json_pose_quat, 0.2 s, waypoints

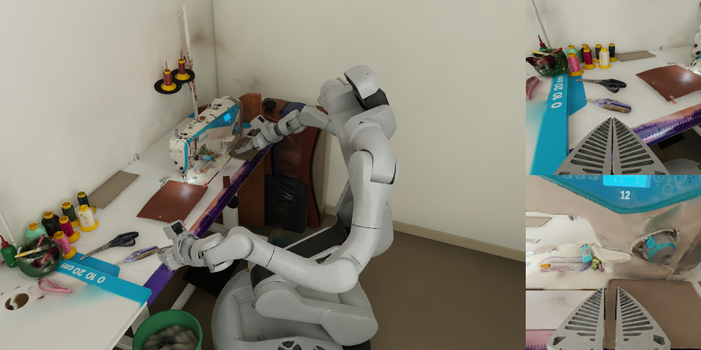R 145 -591 45, 68 -42 -60, -52 -85 1, 19. L 477 87 95, 52 -64 -56, -78 -63 0, 0. Base. Camera 307 1094 1057, -13 -81 -56, -99 16 0
{"right": {"position": [0.145, -0.591, 0.045], "rotation": [0.124, 0.862, -0.243, 0.427], "gripper": 0.019}, "left": {"position": [0.477, 0.087, 0.095], "rotation": [0.201, 0.796, -0.383, 0.424], "gripper": 0.000}, "base": [0.000, 0.000, 0.000]}

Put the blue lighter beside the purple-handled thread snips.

{"right": {"position": [0.169, -0.576, 0.045], "rotation": [0.129, 0.853, -0.247, 0.441], "gripper": 0.020}, "left": {"position": [0.477, 0.086, 0.095]}}
